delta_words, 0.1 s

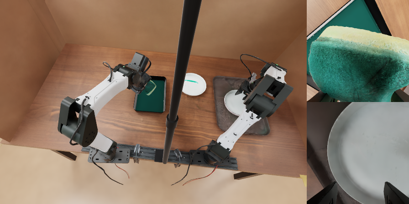R 524 778 517, -18 97 14, 85 22 -48, 49. L -35 673 514, 20 85 48, 58 -50 64, 48. Camera 870, 2 86 52, 100 -2 0

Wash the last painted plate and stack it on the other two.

R left 24 down 9 away 10 tipnear 4 tipright 5 open 1 L tipaway 0 close 4
